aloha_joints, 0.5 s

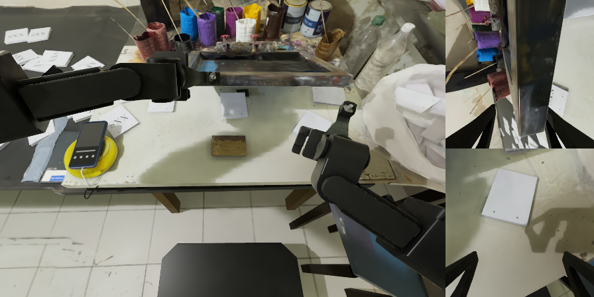R joints -15 30 50 -112 5 -75 88, 483 -232 80, 56 -26 -78, -40 -92 2, 97. L joints 65 -37 -86 101 10 -10 -64, 643 136 179, 81 -1 -59, -59 2 -81, 55. Torso joints 78. Base. Camera 219 26 526, 50 0 -86, -1 -100 0
[1.134, -0.654, -1.496, 1.756, 0.183, -0.180, -1.113, 0.55, -0.261, 0.517, 0.871, -1.963, 0.082, -1.309, 1.532, 0.97, 0.078, 0.000, 0.000, 0.000]

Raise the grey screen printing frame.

[1.326, -0.605, -1.437, 1.605, 0.343, -0.362, -1.061, 0.54, -0.261, 0.517, 0.871, -1.963, 0.082, -1.309, 1.532, 1.00, 0.078, 0.000, 0.000, 0.000]
